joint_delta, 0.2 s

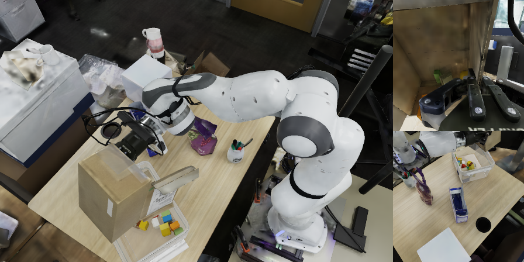R joints -38 3 41 -129 96 110 49, 574 247 329, 29 95 -11, 96 -29 1, 7. Camera 144 478 1163, 25 -49 -83, -89 -45 0

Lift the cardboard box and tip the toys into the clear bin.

R499596495498569433390499
